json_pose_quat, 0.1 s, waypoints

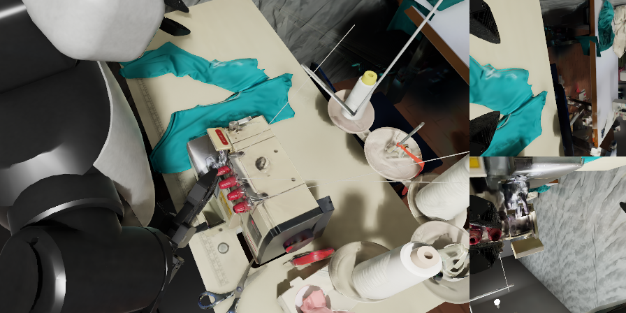R 213 -38 183, 86 43 28, -20 -21 96, 19. L 380 434 177, 75 -33 -57, -38 -93 4, 92. Camera 89 -356 834, 24 45 -86, 88 -48 0
{"right": {"position": [0.213, -0.038, 0.183], "rotation": [0.387, 0.338, 0.498, 0.699], "gripper": 0.019}, "left": {"position": [0.380, 0.434, 0.177], "rotation": [0.107, 0.870, -0.161, 0.453], "gripper": 0.092}}

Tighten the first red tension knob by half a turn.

{"right": {"position": [0.214, -0.037, 0.181], "rotation": [0.357, 0.367, 0.434, 0.741], "gripper": 0.006}}
